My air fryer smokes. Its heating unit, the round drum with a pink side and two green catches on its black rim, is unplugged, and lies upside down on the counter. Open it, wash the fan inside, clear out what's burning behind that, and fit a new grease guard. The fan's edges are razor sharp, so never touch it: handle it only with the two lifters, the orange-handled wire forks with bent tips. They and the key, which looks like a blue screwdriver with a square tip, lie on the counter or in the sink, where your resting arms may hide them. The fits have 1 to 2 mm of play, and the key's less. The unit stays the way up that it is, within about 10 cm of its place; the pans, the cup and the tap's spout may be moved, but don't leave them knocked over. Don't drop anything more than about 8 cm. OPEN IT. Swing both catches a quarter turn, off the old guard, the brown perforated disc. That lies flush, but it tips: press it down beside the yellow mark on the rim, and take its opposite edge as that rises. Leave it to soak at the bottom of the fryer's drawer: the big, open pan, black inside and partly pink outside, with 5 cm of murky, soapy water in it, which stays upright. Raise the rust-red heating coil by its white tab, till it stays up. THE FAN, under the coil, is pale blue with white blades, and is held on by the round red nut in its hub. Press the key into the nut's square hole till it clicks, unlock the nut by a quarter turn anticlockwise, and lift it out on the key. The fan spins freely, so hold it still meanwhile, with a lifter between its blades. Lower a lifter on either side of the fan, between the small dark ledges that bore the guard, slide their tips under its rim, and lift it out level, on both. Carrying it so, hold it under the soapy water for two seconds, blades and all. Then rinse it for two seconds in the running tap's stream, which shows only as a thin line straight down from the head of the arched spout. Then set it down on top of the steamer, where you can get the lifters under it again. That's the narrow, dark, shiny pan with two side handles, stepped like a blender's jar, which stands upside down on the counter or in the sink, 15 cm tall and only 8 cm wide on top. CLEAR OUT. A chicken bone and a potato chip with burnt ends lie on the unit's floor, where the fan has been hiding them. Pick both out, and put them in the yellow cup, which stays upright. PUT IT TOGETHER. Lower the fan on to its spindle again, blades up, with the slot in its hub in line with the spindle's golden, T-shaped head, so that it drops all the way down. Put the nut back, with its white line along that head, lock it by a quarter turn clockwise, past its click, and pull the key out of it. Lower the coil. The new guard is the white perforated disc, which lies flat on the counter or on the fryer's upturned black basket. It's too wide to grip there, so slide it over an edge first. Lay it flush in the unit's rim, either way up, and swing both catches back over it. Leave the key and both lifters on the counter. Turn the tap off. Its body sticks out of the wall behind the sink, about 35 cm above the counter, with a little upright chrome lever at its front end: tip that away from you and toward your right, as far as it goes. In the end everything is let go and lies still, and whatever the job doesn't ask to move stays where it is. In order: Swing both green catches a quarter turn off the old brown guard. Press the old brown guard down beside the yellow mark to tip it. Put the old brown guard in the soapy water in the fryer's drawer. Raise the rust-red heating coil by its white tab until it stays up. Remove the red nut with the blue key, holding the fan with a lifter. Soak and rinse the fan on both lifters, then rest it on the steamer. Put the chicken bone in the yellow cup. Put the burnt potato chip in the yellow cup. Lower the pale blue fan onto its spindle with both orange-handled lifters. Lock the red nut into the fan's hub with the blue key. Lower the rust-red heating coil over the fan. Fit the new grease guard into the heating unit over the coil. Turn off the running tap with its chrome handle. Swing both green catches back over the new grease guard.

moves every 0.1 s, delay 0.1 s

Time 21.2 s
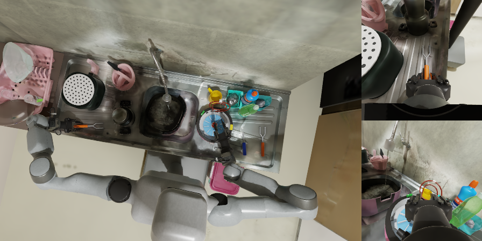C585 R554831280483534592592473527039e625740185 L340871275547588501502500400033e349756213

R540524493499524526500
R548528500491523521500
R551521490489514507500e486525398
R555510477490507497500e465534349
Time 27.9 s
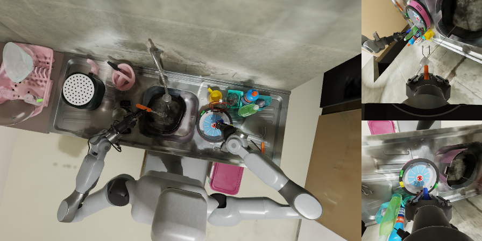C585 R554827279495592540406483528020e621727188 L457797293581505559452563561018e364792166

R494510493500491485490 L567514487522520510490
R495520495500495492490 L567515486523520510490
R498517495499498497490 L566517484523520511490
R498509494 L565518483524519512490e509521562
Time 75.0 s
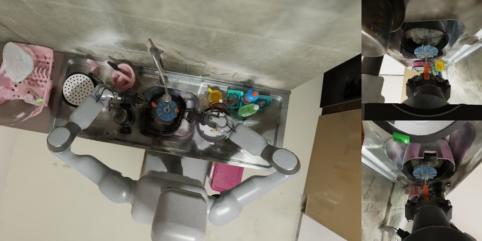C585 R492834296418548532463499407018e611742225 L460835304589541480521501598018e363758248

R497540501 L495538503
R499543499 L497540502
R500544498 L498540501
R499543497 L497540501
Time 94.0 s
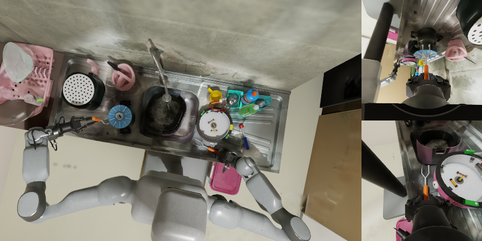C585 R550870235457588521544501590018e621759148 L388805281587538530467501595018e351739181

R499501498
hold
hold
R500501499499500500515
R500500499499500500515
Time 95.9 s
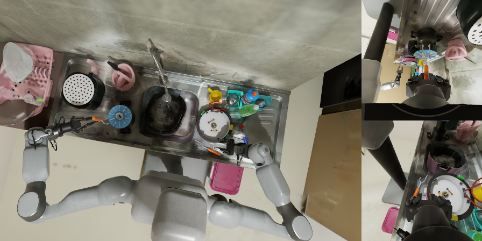C585 R555846248451587508502492600032e623757159 L388805281587538530467501595018e351739181

R483501565502473485500
R483505563502473481500
R485507562501474478500
R487517545500481483500
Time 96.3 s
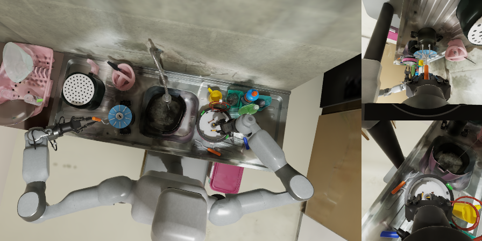C585 R551847272470595495466495594032e622746201 L388805281587538530467501595018e351739181

R489527530500487489500
R495532511499494495500
R497530502
R500518499
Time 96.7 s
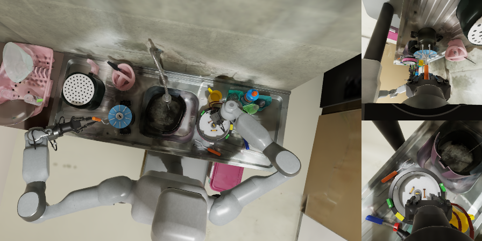C585 R547857283484598492452500588032e612744224 L388805281587538530467501595018e351739181

R500507498
hold
hold
hold
R501508502501499500487
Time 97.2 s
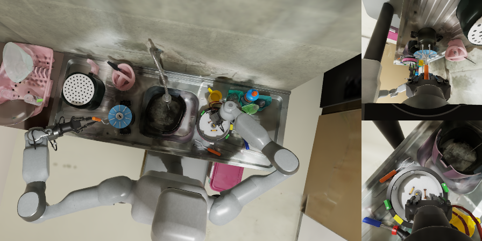C585 R548860282485598491452501588032e612746225 L388805281587538530467501595018e351739181

R502516502501499500487
R502520500499500500490
R502519499
R501516500
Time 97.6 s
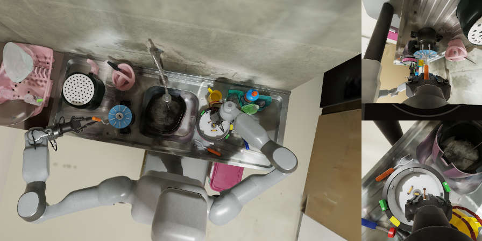C585 R548865284484598491451500587020e611748226 L388805281587538530467501595018e351739181

R501515498
R500509498
R500504499
hold
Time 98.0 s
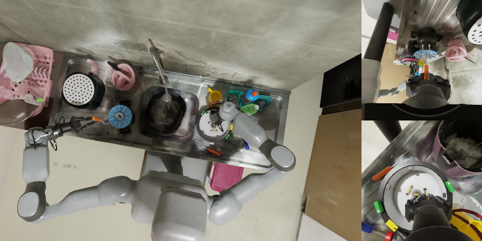C585 R548870283485598491451500587019e611749227 L388805281587538530467501595018e351739181

hold
hold
hold
R500500500500500500481
R500500500500500500481
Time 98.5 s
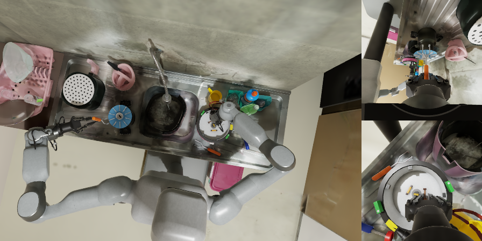C585 R548870283485598491451500587016e610750227 L388805281587538530467501595018e351739181

R500500500500500500489
hold
hold
hold
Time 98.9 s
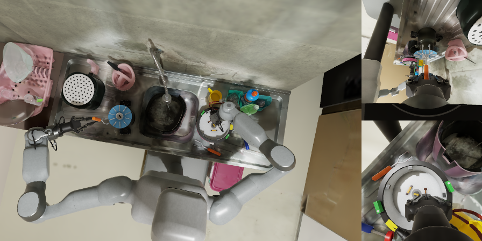C585 R548870283485598491451500587004e611749227 L388805281587538530467501595018e351739181

R500487500
R500474500
R501459501
R502452501
R512455488505498500497
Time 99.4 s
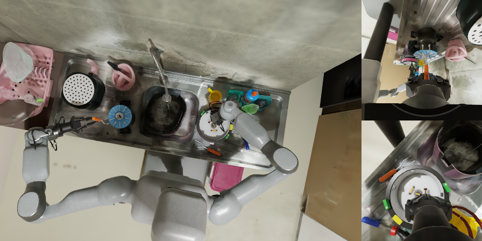C585 R548860282485598490451502587004e612745223 L388805281587538530467501595018e351739181

R522461476509496501497
R533458483510497502497
R539451501511499502497
R537447525511501501497
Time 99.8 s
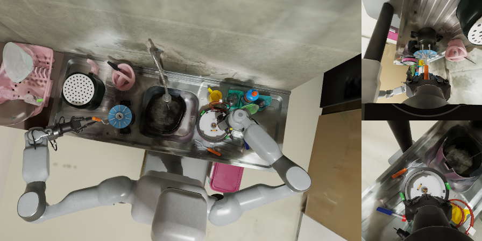C585 R557843276484599499446492584004e620741207 L388805281587538530467501595018e351739181

R533448536510502501497
R528453547509502500497
R526456551508503500497e493481509
R519464557505502500497e486476525
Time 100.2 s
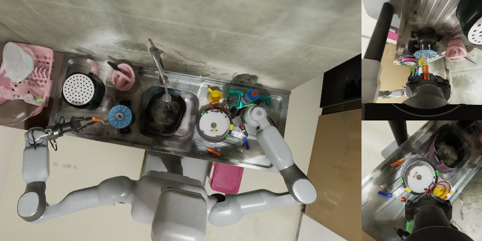C585 R569825290483598511447481583004e621737200 L388805281587538530467501595018e351739181

R516470562504501499497
R501495560500499498497
R488517555496497498497
R474543535492495498497
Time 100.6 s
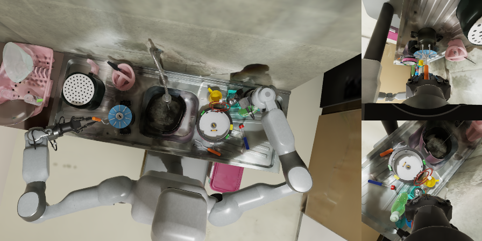C585 R574818313484598514447479582004e614731215 L388805281587538530467501595018e351739181

R467554522490495499497
R464560508489494499497e461514551
R466561504489494498497e460517546
R476554500492496498497
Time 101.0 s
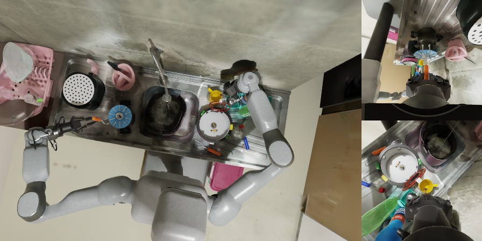C585 R562837322484599501441490580004e601736235 L388805281587538530467501595018e351739181

R482547498496498499497
R490542496
R494539496
R496533496
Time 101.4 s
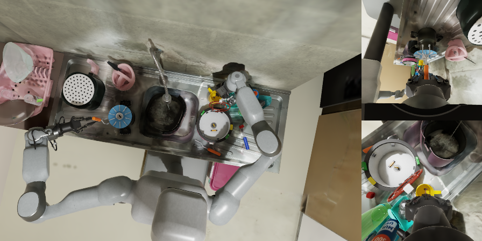C585 R555855322485599496439494579004e594743244 L388805281587538530467501595018e351739181

R497529497
R498517498
R500507499
hold
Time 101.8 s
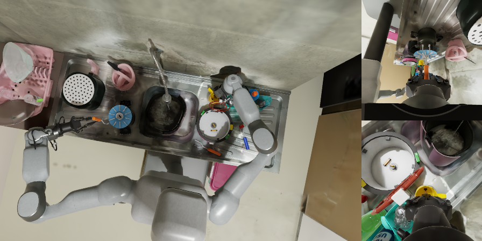C585 R554864321485599495439495579004e592748246 L388805281587538530467501595018e351739181

hold
hold
hold
R500500500500500500519
R500500500500500500519
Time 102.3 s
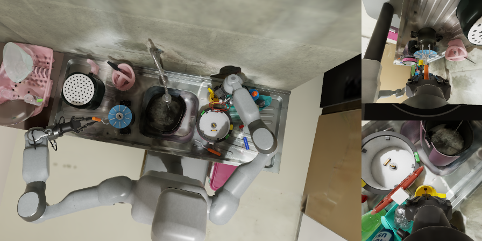C585 R554864321485599495439495579005e592748246 L388805281587538530467501595018e351739181

R500500500500500500515
hold
hold
hold
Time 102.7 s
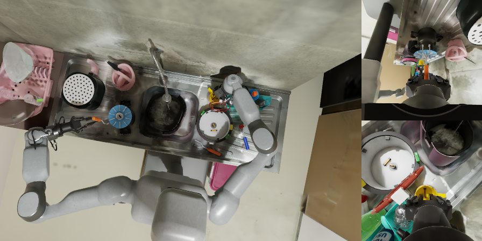C585 R554864321485599495439495579022e592747246 L388805281587538530467501595018e351739181

hold
R502486500
R504473501
R510454505501501499500
R516445505501503498500
R528441505503509495500
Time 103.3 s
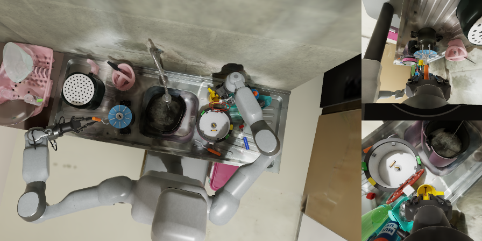C585 R557853320487599494439496579022e594742244 L388805281587538530467501595018e351739181

R538443504504513492500
R541444494504515491500
R540446487505516491500e514458468
R528457467504516494500e520460458
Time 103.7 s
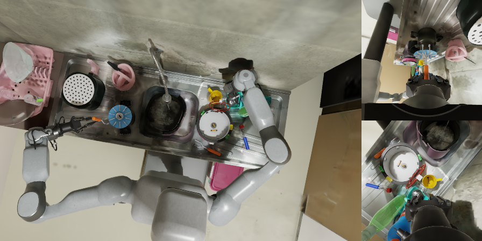C585 R570832320497600500455499589022e599730235 L388805281587538530467501595018e351739181

R518466451503516496500
R500486438500512500500
R489500435499509504500
R480514435498507507500
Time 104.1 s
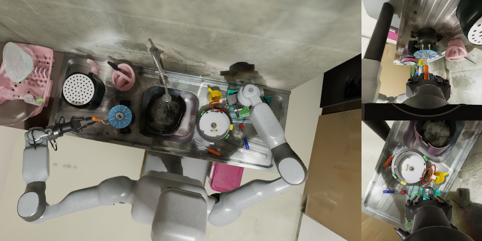C585 R574822301502600502474498597022e608720219 L388805281587538530467501595018e351739181

R477519438498507508500e522506461
R473526442497506510500e520512466
R472530445497505511500
R469539455496505515500
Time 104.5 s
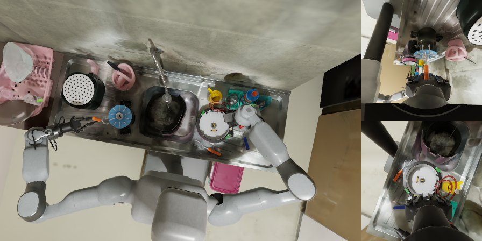C585 R564830279491600500483498599022e616724205 L388805281587538530467501595018e351739181

R467547462495505519500
R477552477495505516500
R486554488496504512500
R495545496497502506500
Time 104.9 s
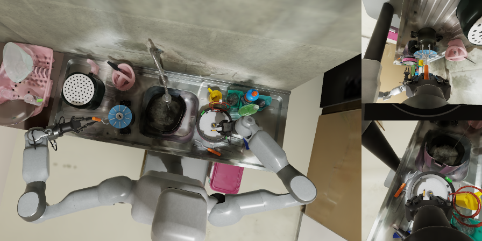C585 R553848268469595498489498599022e621735200 L388805281587538530467501595018e351739181

R500537495497501502500
R500519497
R500507497
hold
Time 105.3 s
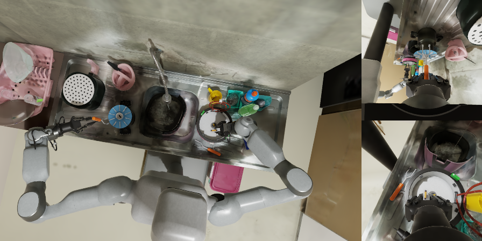C585 R552859267466594496491501600022e621739204 L388805281587538530467501595018e351739181

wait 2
R500509500500503500500
R500517501500506500500
R501521498500506500500
R501520497499504500500
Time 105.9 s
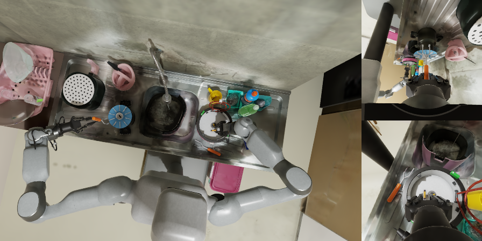C585 R552863268466594499496500600022e621740205 L388805281587538530467501595018e351739181

R501517497
R501514498
R500508498
R500504498
